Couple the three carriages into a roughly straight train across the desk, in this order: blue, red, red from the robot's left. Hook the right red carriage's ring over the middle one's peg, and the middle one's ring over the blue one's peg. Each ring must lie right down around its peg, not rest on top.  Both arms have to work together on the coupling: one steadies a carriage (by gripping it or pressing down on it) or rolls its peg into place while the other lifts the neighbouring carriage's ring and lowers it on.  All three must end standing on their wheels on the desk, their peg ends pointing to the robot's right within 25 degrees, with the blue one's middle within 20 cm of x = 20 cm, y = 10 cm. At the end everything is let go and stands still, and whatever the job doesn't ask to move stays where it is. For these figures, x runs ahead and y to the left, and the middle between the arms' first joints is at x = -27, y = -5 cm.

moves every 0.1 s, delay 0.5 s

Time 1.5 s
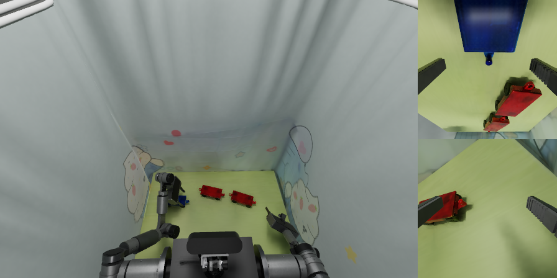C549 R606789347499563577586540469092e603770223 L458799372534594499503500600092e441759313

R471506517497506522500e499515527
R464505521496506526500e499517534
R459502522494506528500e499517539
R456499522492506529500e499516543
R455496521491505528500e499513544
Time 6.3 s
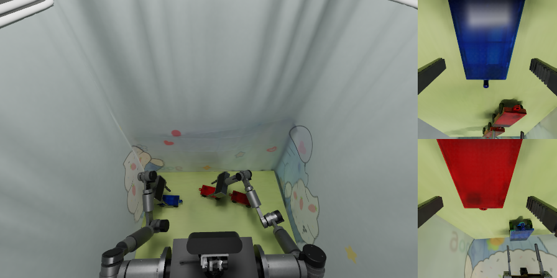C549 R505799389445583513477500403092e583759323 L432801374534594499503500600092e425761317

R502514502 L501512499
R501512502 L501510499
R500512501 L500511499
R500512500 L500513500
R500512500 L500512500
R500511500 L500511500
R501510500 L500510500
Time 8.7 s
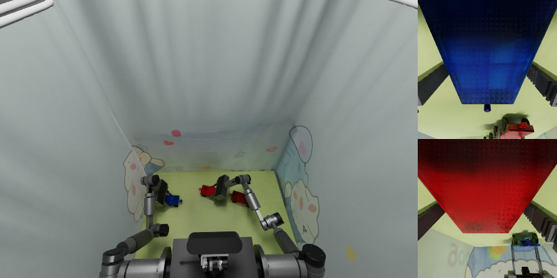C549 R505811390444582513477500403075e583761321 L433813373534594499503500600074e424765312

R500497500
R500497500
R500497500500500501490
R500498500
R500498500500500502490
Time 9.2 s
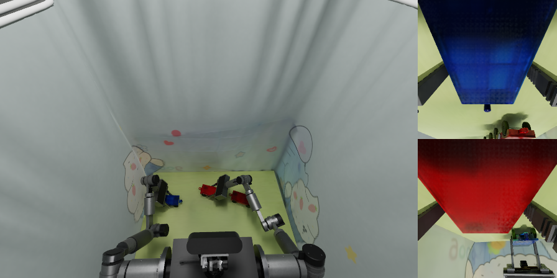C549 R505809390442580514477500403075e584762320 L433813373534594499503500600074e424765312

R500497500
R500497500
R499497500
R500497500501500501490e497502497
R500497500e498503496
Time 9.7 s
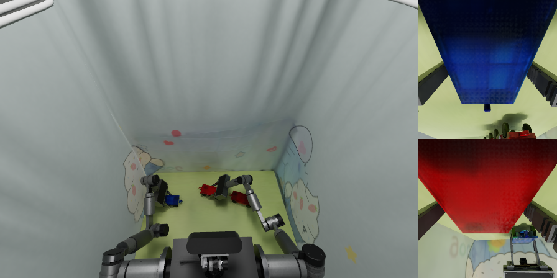C549 R505808390440579514477500403075e584762320 L433813373534594499503500600074e424765312

hold
R499498500500500501490
R500498500
hold
hold
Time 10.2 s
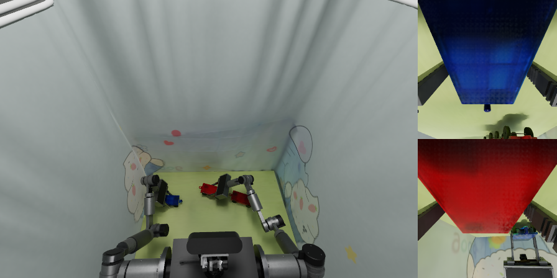C549 R506806391440578515476500403075e584763319 L433813373534594499503500600074e424765312

hold
hold
L512500502e501502498
L540500501501500501490e504504495
L562500497e506507491
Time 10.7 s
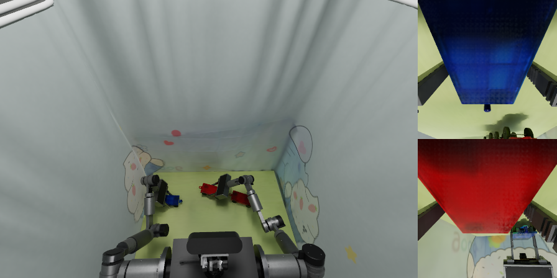C549 R505806390439578515476500403075e584763319 L433813373534594499503500600074e425765312

L555500492500501499490e505505493
L525500494e502502497
L505501498
hold
hold
hold
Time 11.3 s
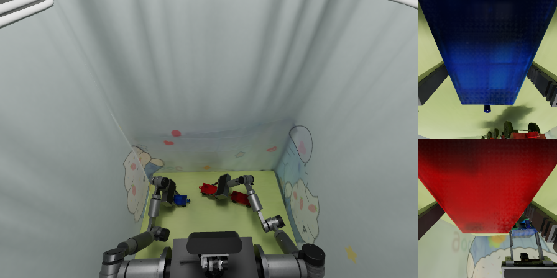C549 R505806390439578515476500403075e584763319 L454813373534594499504499600074e426766310

R488502481500494500490e496504494
R466504444500484500490e488511483
R463504436500482500490e487512481
R481502466500490501490e493506490
R496500493
hold
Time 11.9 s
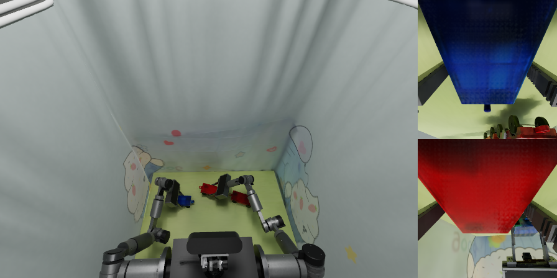C549 R504806388439578513479500402075e584764317 L455813372535594499504499600074e426767310

hold
hold
R501501500
R502502501
R502502501
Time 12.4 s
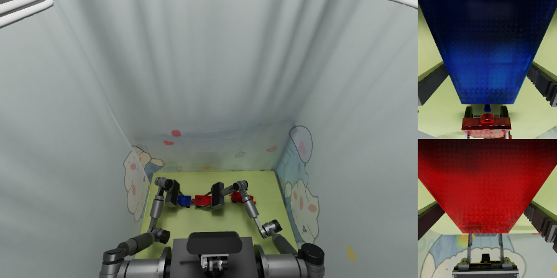C549 R494807370437577502496500400075e581767312 L455813372535594499504499600074e426767310

hold
R501501501
R501501502
R502502501
R502502501
R501502501
R501502501500500499490
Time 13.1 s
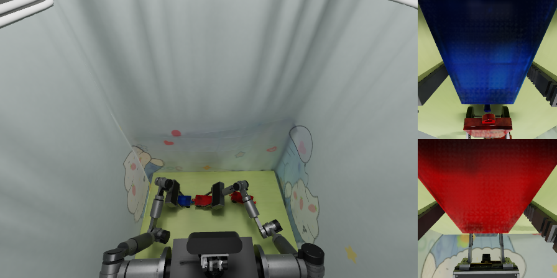C549 R495807371436577502496500400075e581767313 L455813372535594499504499600074e426767310

R500502500500500498490
R500503500
R500503500499500499490
R500503500499500498490
R501503500
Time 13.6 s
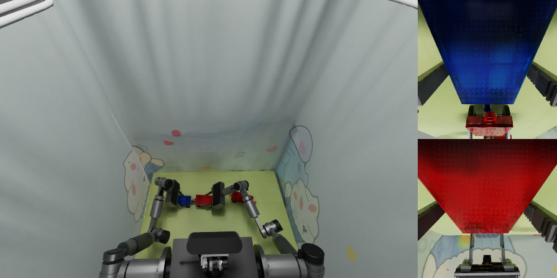C549 R495808371437577502496500400075e581767313 L455813372535594499504499600074e426767310

R501503500
R500503500500500498490
R500503500
R500504500
R501504500500501498490
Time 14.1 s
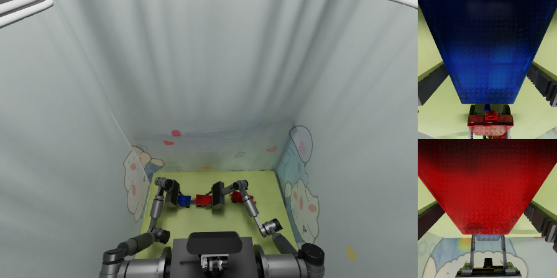C549 R496809372438579502496500400075e581766314 L454813372534594499503500600074e426767310

R501503500
R501504500
R500504500500500498490
R500500500500500500490
R500500500
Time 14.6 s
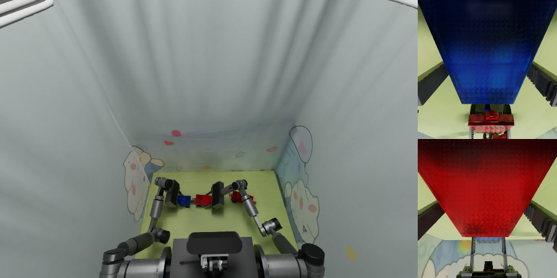C549 R495810372440580503496501400075e580766314 L454813372534594499503500600074e426767310

hold
hold
hold
hold
R501495500
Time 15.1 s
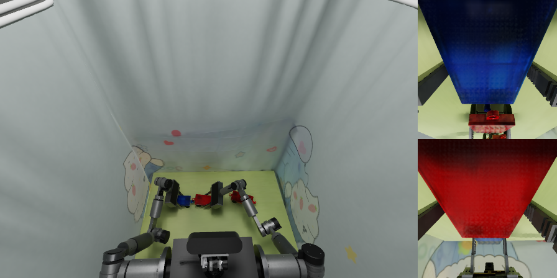C549 R495810372440580503495501400075e579765314 L454813372534594499503500600074e426767310

R501489500
R500493500
R500498500
hold
hold
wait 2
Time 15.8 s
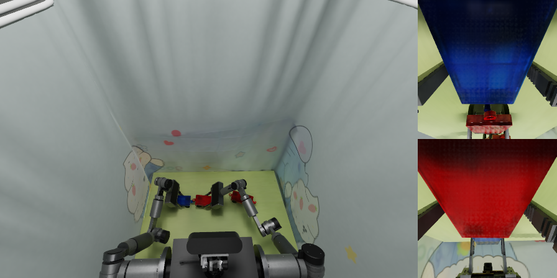C549 R495809371442581502496500400075e579765314 L454813372534594499503500600074e426767310

R500500499
R500500497
R499499497
R499499498
R500501498500500498490
R500503499
R500503499500500498490
R500503499
R500502499500500498490
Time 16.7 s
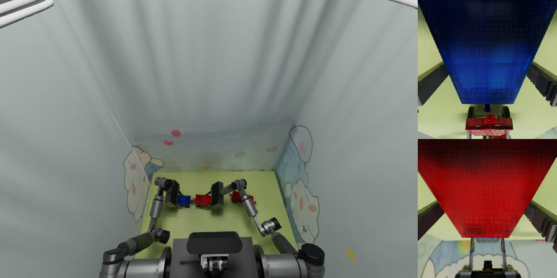C549 R495808371441581503495500400075e579765314 L454813372534594499503500600074e426767310

R500502500
R500503500500500498490
R500504500
R500504500499500498490
R500503500499500497490
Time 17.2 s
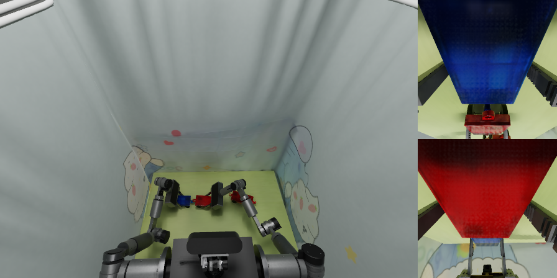C549 R495810371444583503495500400075e579765314 L454813372534594499503500600074e426767310

R501503500
R500502500
R500502500500500498490
R500503499
R500504499500500498490
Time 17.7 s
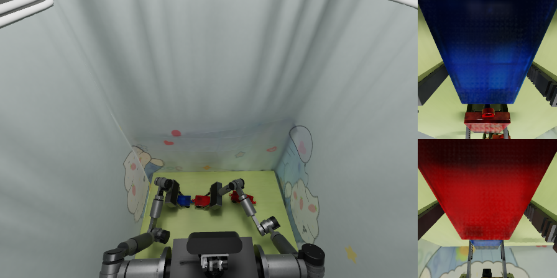C549 R495811371447585502496500400075e577764315 L454813372534594499503500600074e426767310

R501504500500500498490
R501503500500500498490
hold
hold
hold
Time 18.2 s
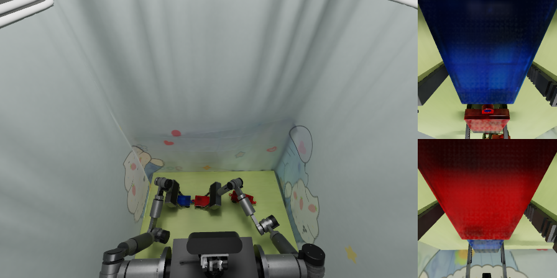C549 R494812371449586503496501400076e576763316 L454813372534594499503500600074e426767310

hold
R500501500500500499517 L500500500500500500519
R500501500500500499517 L500500500500500500519
R500500500500500500511 L500500500499499500513
hold
hold
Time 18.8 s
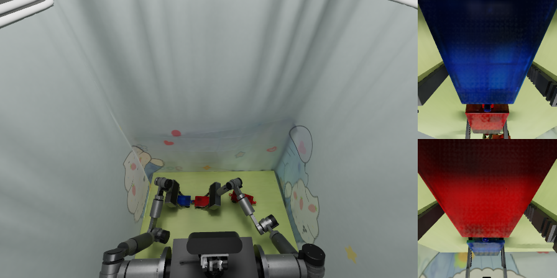C549 R494812371450587503496501400075e576763316 L454813372534594499503500600074e426767310

hold
hold
R500485500 L500485500
R500471500 L500470500
R500464501 L500464501
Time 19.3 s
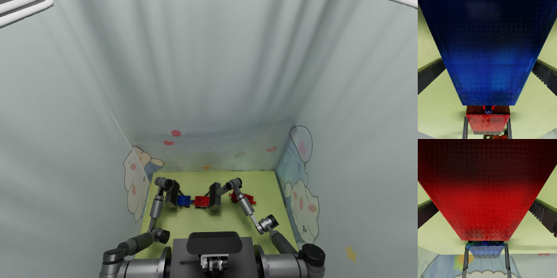C549 R495813370451587502496500400091e576762317 L454813372534594499503500600092e426766311

R500464500 L500464501
R500479500 L500479501
R500494501 L500494501
hold
hold
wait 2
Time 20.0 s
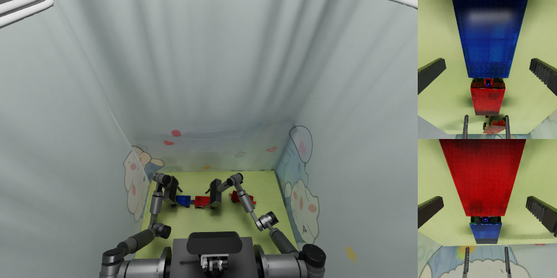C549 R496798371451587503495501400091e575759320 L454798373534594499503500600092e428762315

R512500503500501501500e506504498
R544500511499505502500e521512494
R586501519498511502500e538520488
R619504518499515501500e550524481
R633507509500516498500e554523477
R621507499500514496500e547517478
R580504495500510496500e531509485
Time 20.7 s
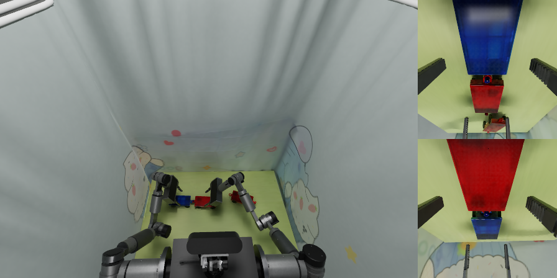C549 R503798373450586503493499400091e580761318 L454798373534594499503500600092e428762316

R534502497500505498500e513503493
R507501500
hold
hold
hold
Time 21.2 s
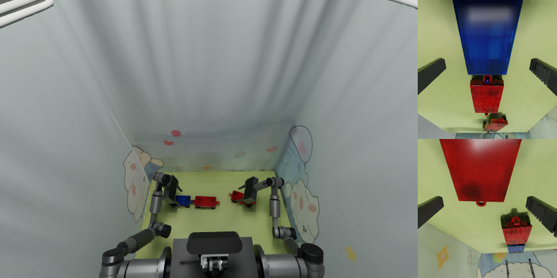C549 R561800378455588515469500405091e600770311 L454798373534594499503500600092e428762316

L514501501e504499500
L548503502e515495501
L583505500500501500500e527491502
L599504495e532487502
L591502490e530486501
L561500490e521490500
L524500495e508497499
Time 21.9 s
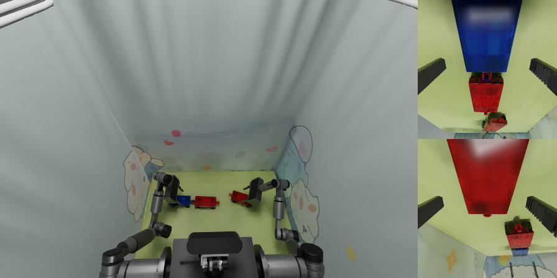C549 R562800378455588516468501405091e603771310 L462799374534594499502500600092e431760316

L504500500
hold
hold
hold
R499505499 L500506500
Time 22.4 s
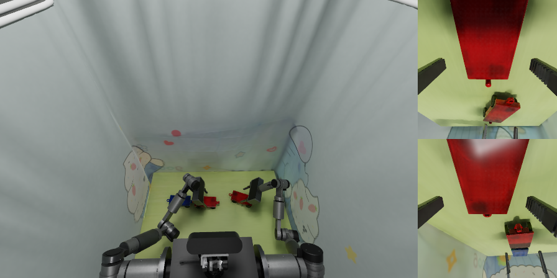C549 R562800378455588516468501405091e603771310 L500800370535594498504501600092e443756316

R499511498 L500511500
R499514498 L500513500
R499512498 L500510501
R500512499 L500511501
R500513500 L500513500
R500513500 L500514499
